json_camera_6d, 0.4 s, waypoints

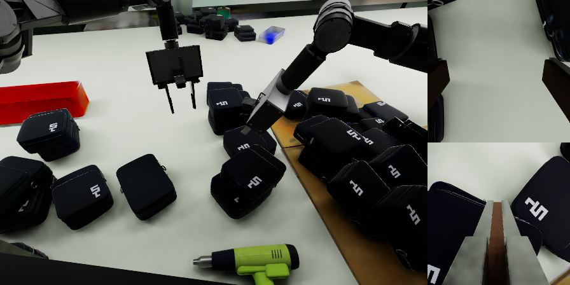R 90 -36 566, -36 49 80, 42 -67 61, 0. L -94 -109 623, 11 88 47, -95 24 -22, 61. Base. Head 6 47. Camera 612, 0 -68 -73
{"right": {"position": [0.090, -0.036, 0.566], "rotation": [-0.831, -0.554, -0.037, 0.423, -0.674, 0.605], "gripper": 0.000}, "left": {"position": [-0.094, -0.109, 0.623], "rotation": [0.307, 0.417, -0.855, -0.946, 0.237, -0.224], "gripper": 0.061}, "base": [0.000, 0.000, 0.000], "head": [0.105, 0.820]}

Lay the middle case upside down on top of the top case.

{"right": {"position": [0.145, -0.047, 0.582], "rotation": [-0.944, -0.207, -0.256, -0.013, -0.753, 0.658], "gripper": 0.000}, "left": {"position": [-0.094, -0.109, 0.623], "rotation": [0.307, 0.418, -0.855, -0.945, 0.237, -0.224], "gripper": 0.061}, "base": [0.000, 0.000, -0.001], "head": [0.105, 0.820]}
